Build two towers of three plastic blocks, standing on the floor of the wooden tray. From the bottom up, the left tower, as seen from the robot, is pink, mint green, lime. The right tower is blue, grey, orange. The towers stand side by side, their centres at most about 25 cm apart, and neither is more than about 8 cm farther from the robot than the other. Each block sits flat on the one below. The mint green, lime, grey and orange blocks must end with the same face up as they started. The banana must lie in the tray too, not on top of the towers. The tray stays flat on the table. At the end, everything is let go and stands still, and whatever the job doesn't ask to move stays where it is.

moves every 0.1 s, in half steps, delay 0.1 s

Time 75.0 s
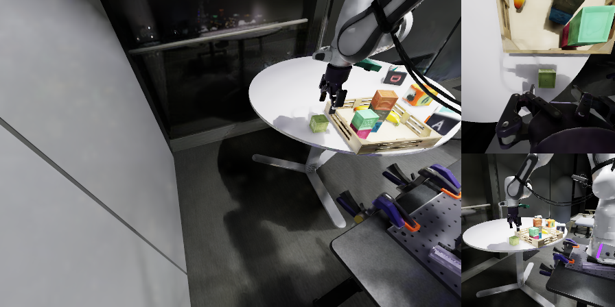C546 R588609413501600500505500400088e627469329

R491510515
R491512515
R493512514
R495512509
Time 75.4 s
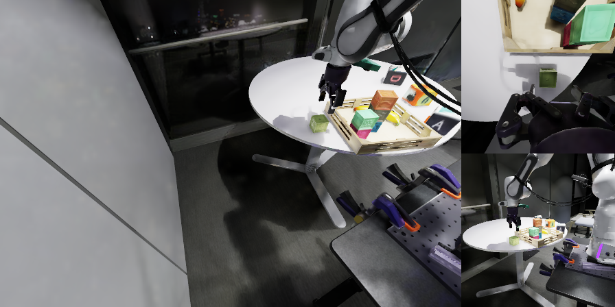C546 R588609414501600500505500400088e627470330

R497508505
R498504501
hold
R500496497
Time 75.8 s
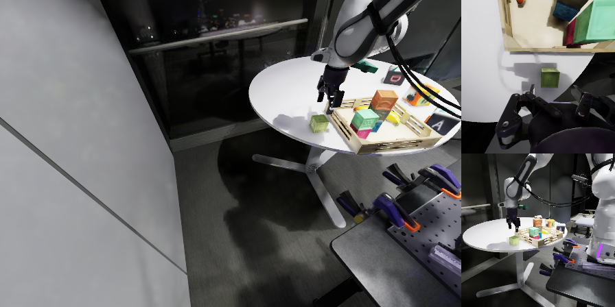C546 R587611415500600500505500400088e627471332

R500496497
R502496499
R503496497
R503496497
R503496497
R503496497
R503496497
R503496497
R503496497
R503496497
R502498496
R502500496
R502500496
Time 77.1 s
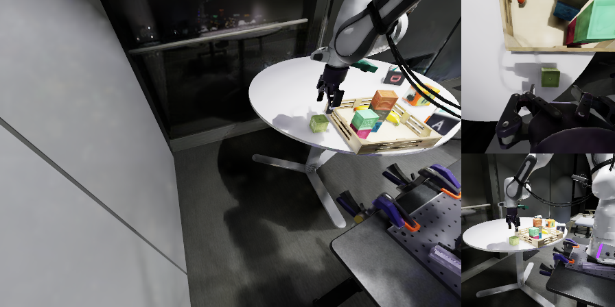C546 R587610415500600500505500400088e627471332

R503500495
R500526497
R500552500
R500572503
R499588508
R497590513
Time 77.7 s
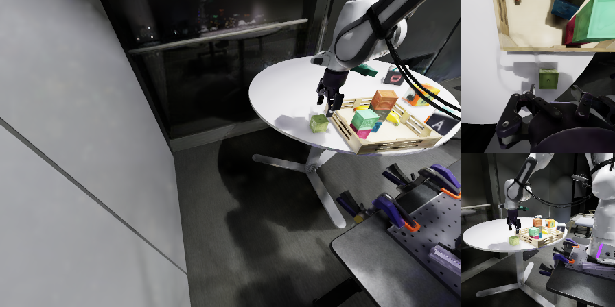C546 R587614413499600499505499400088e627472333

R497584515
R496568514
R494556515
R494538518
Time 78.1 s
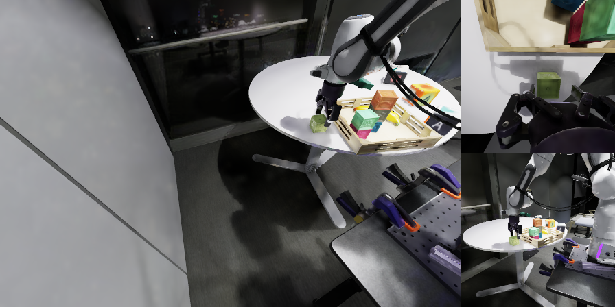C546 R588625412498600498505498400088e626477338

R494526521
R494520521
R494516521
R494516518
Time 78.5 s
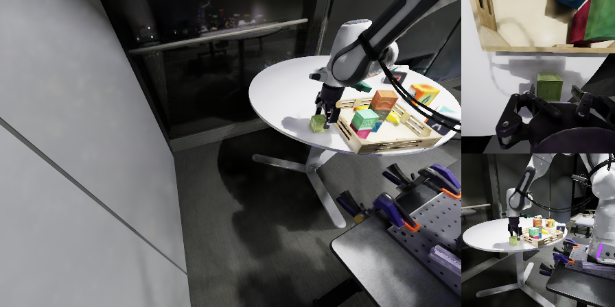C546 R588627412499600499505499400088e626478339

R496514511
R498510507
R500504503
hold
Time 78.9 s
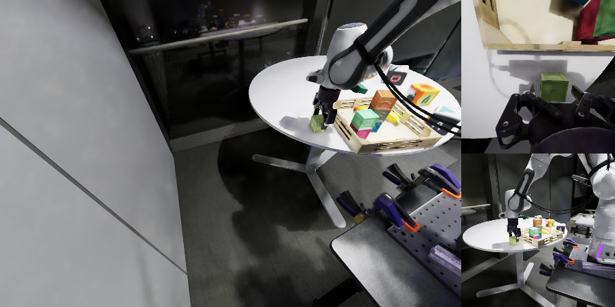C546 R587629414500600500505500400088e624480341

R502496499
R502494496
R502496496
R502496496
R502496496
R502496496
R502496496
R502496496
R502496496
R502496496
R502496496
R502496496
R502496496
R502498496
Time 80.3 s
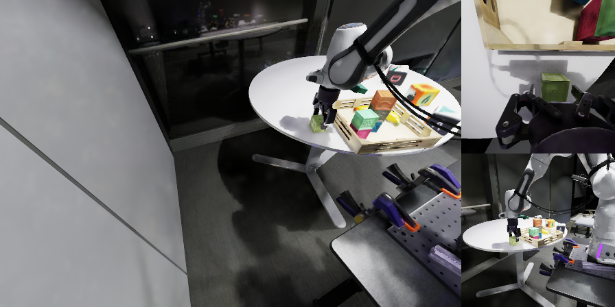C546 R587629414500600500505500400088e624480341

hold
hold
hold
hold
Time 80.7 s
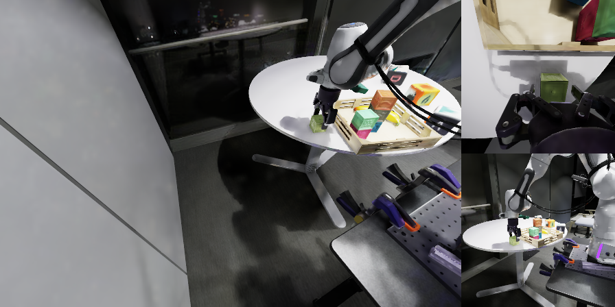C546 R587628414500600500505500400088e624480340

hold
R500500500500498500460
R500500500500498500460
R500500500500498500460
R500500500500498500460
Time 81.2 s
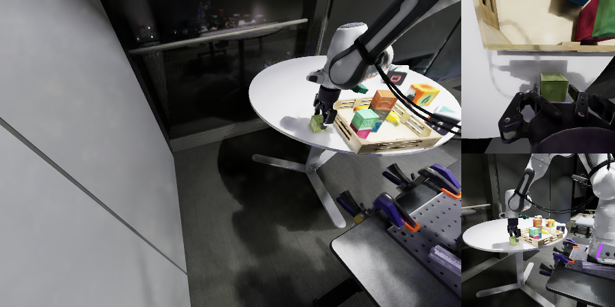C546 R587628414500600500505500400067e624480340

R500500500500498500460
R500500500500498500460
R500502500500498500460
R500504500498500501460
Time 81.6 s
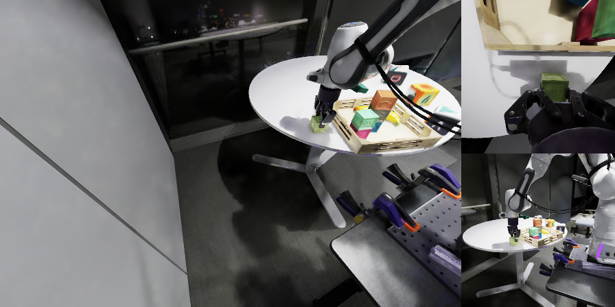C546 R587628414500600500505500400049e624480340

R498502501498500501460
R498502501498500501460
hold
R496502501
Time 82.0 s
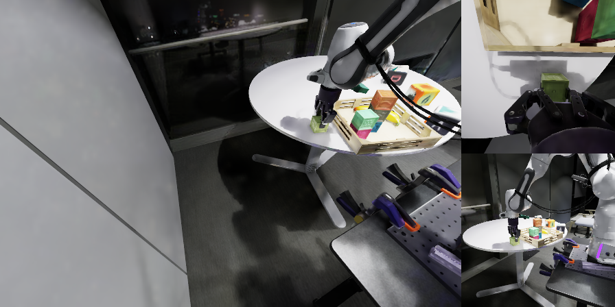C546 R588628414500600500505500400049e625480340

R496502501
R496502501
R498484501
R498464501
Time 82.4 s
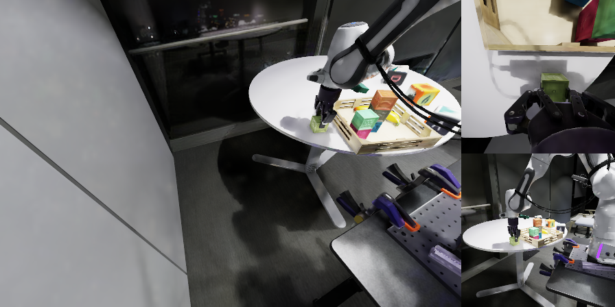C546 R587628414500600500506500400049e625479340

R501418502
R503378500
R524340488
R544320474
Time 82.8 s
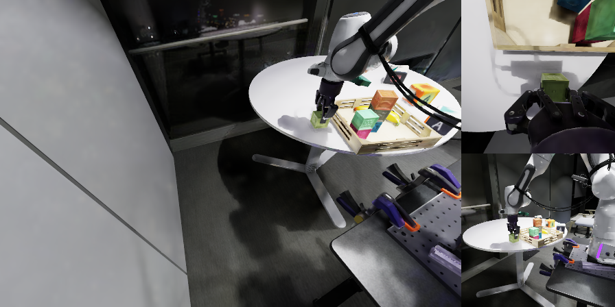C546 R587617415500600499506499400049e627474335

R582332451502498499490
R611352430
R635394412
R643426403500498500490
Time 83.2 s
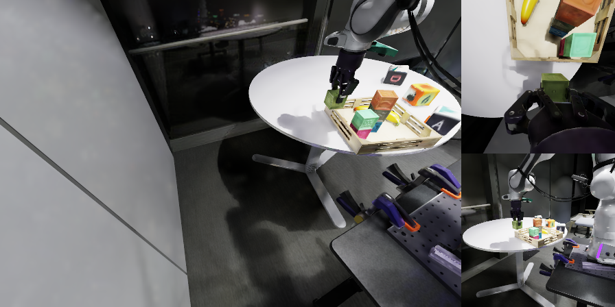C546 R600595411500600500507500400049e632463320

R630468409
R613496420
R574518445
R540534467
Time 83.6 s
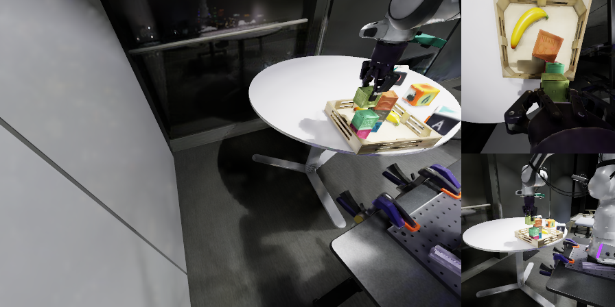C546 R618593400501600497508497400049e635457309

R516536484
R503534495
R500528503
R501522507
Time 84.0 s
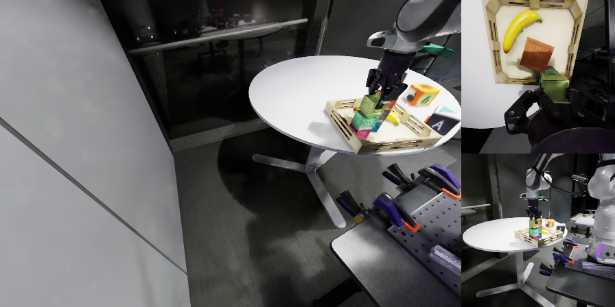C546 R620598397501600498509498400049e636457309

R500514510
R502508512
R503502510
R503500510
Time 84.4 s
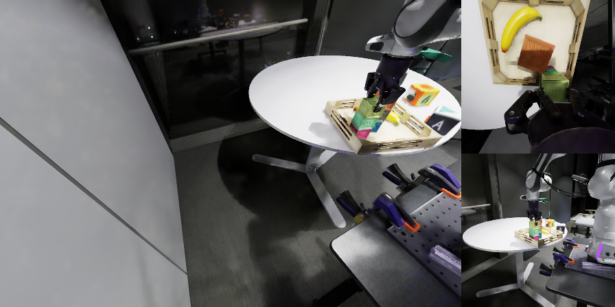C546 R620600397500600498509498400049e636457310

R503500510
R503500510
R502500509
R501502504
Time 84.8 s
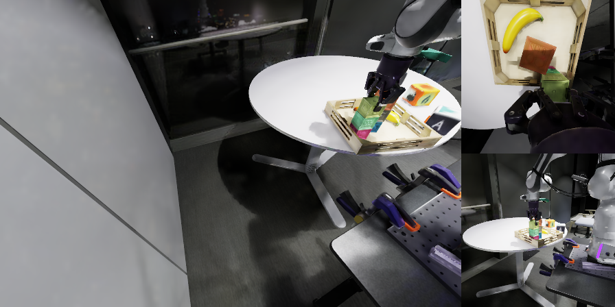C546 R621600398500600499508499400049e636457310

hold
R494502499
R496500498
hold
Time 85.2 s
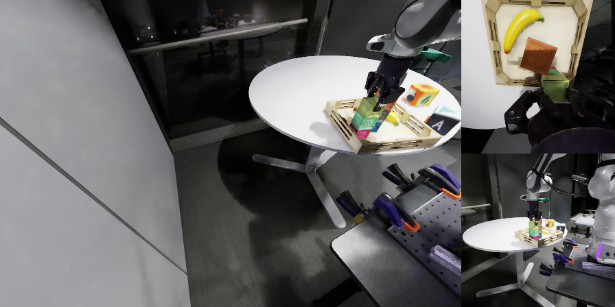C546 R620600398500600500508500400049e636457310

hold
hold
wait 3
R500498500500500500540
R500498500500500500540
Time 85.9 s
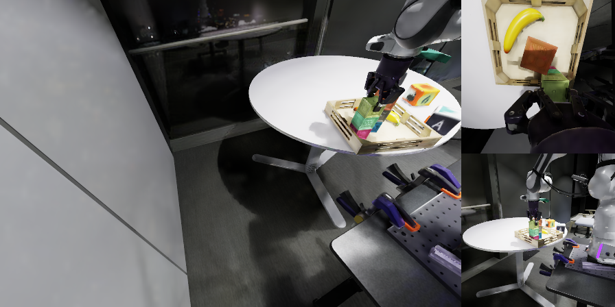C546 R620600398500600500508500400049e636457310

R500498500500500500540
R500498500500500500533
R500498500500500500525
R500498500500500500516
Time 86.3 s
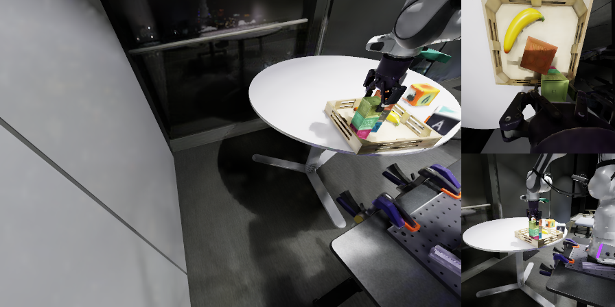C546 R620600398500600500508500400080e636457310

R500498500500500500508
hold
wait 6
R500480500
R500462500
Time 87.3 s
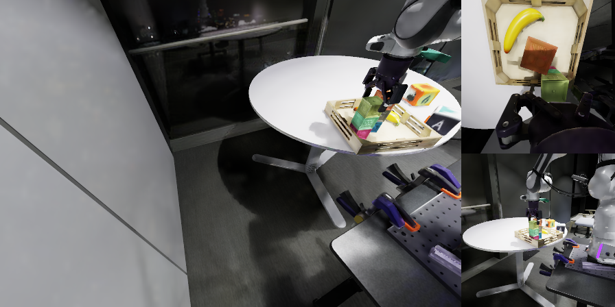C546 R620600398500600500508500400088e636457309

R499426498
R499396496
R499386496
R498386494
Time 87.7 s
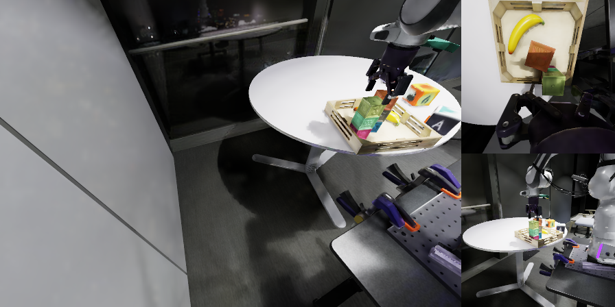C546 R621591399500600501507501400088e636455304

R496412493
R495436491
R495466491
R495486494
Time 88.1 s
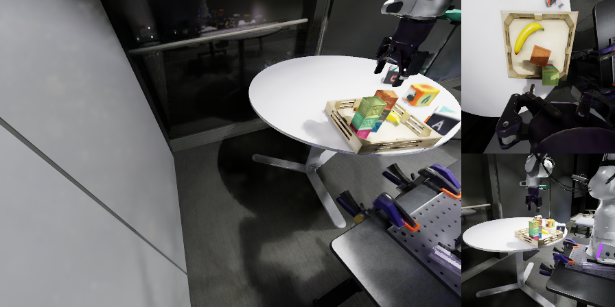C546 R621576399501600502507502400088e635453295

R496498495
R495502497
R495502497
R495502497
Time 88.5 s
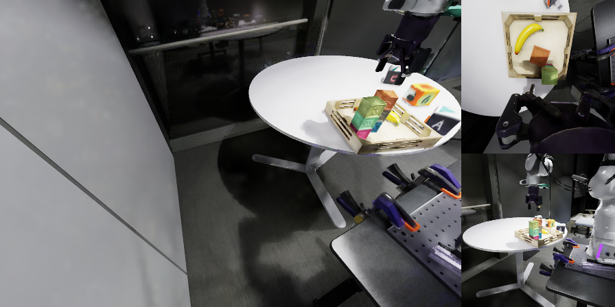C546 R621576398500600501507501400088e635453294

R496500498
hold
R497500503
R498502504
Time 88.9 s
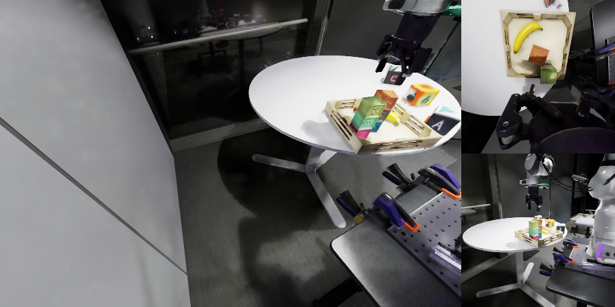C546 R620575398500600500508500400088e635453294

R500504503
R500504503
R500504503
hold
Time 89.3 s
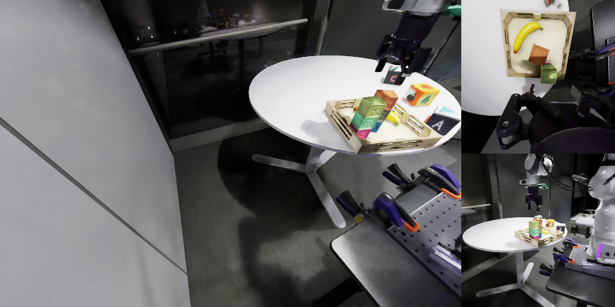C546 R620576398500600500508500400088e635453294

hold
hold
hold
hold
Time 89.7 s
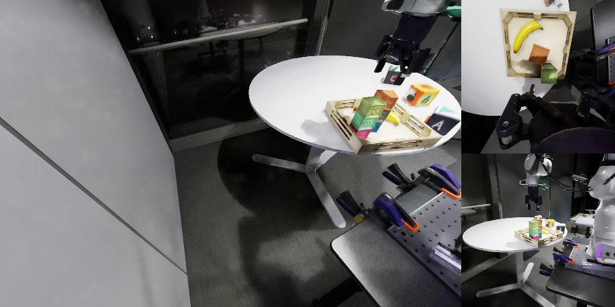C546 R620576398500600499508499400088e635453295

hold
hold
hold
hold
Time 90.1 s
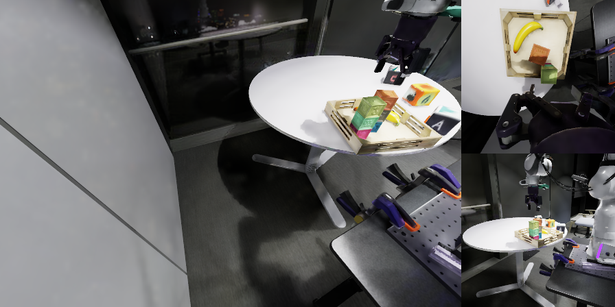C546 R620576398500600499508500400088e635453295

hold
hold
hold
hold
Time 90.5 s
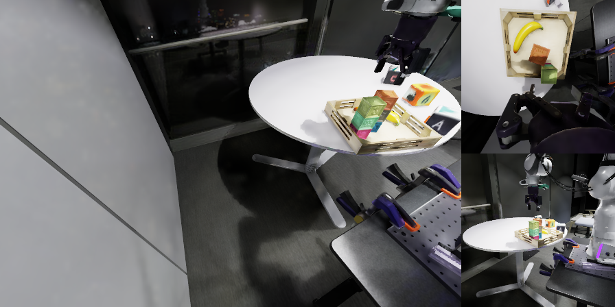C546 R620576398500600499508500400088e635453295

hold
hold
hold
hold
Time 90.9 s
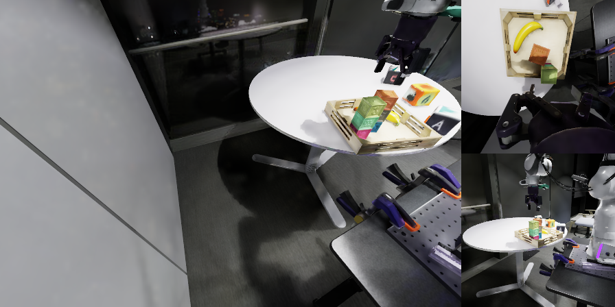C546 R620576398500600499508500400088e635453295

done
